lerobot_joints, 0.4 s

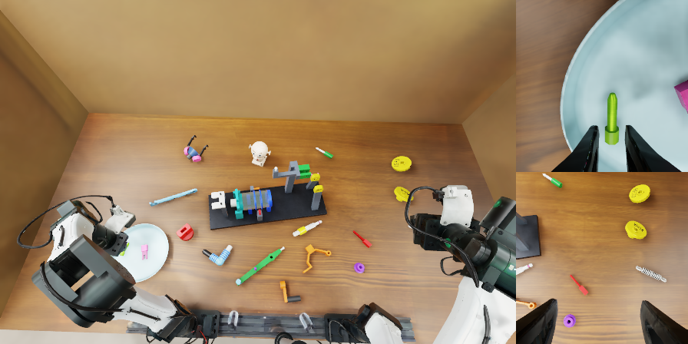R joints -35 61 80 -75 -17 -29, 221 -343 307, 61 -6 -79, -4 -100 5, 61. L joints 51 103 64 -50 1 67, 207 482 41, 4 -1 -100, -28 -96 0, 21. Camera 12 40 895, 49 1 -87, 3 -100 0
{"right_j1.pos": -35.3, "right_j2.pos": 60.5, "right_j3.pos": 80.2, "right_j4.pos": -74.7, "right_j5.pos": -16.7, "right_j6.pos": -28.9, "right_grip.pos": 64, "left_j1.pos": 50.8, "left_j2.pos": 103.1, "left_j3.pos": 63.6, "left_j4.pos": -50.2, "left_j5.pos": 1.2, "left_j6.pos": 67.1, "left_grip.pos": 22}

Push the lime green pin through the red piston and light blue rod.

{"right_j1.pos": -35.3, "right_j2.pos": 60.5, "right_j3.pos": 80.2, "right_j4.pos": -74.7, "right_j5.pos": -16.7, "right_j6.pos": -28.9, "right_grip.pos": 65, "left_j1.pos": 52.1, "left_j2.pos": 103.3, "left_j3.pos": 61.7, "left_j4.pos": -47.7, "left_j5.pos": 1.8, "left_j6.pos": 67.4, "left_grip.pos": 21}
